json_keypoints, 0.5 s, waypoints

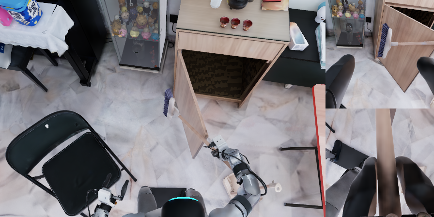R 303 -219 710, 27 22 -94, 51 -86 -6, 18. L 165 242 811, 91 -33 -23, -29 -94 18, 69. Camera 75 39 1869, 37 1 -93, 0 -100 -1
{"right": {"points": [270.8, -244.7, 822.6, 293.3, -202.2, 711.0, 312.6, -235.0, 708.9]}, "left": {"points": [55.0, 281.9, 838.9, 151.8, 200.7, 818.9, 177.6, 284.1, 802.5]}}

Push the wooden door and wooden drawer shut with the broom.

{"right": {"points": [272.1, -292.0, 833.0, 308.5, -265.6, 721.3, 318.2, -283.1, 722.1]}, "left": {"points": [55.1, 281.9, 838.9, 151.8, 200.5, 819.0, 177.8, 284.2, 802.5]}}
